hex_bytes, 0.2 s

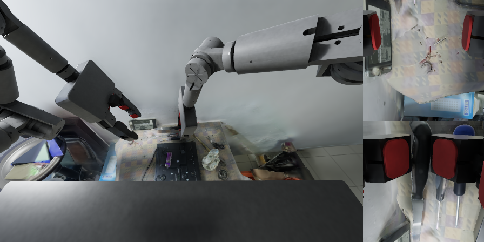R 7 595 402, -8 96 27, 10 27 -96, 3. L -216 476 336, 31 95 9, 3 8 -100, 106. Base. Head 0 52. Camera 638, 1 79 61, 100 -1 0

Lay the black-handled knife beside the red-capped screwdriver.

7FE80D82C800800800DB7800800800800800800000800800800800800
